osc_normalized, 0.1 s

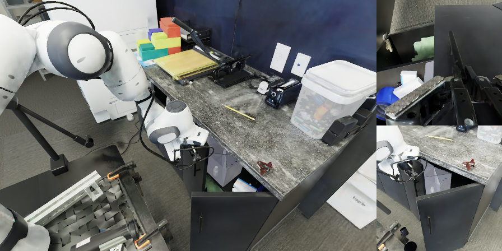R 626 121 243, 24 -2 -97, 17 99 2, 12. Camera 291 -361 984, 39 63 -67, 85 -52 0

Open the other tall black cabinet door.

[-0.046, 0.027, 0.001, 0.001, 0.009, -0.027, 0.92]
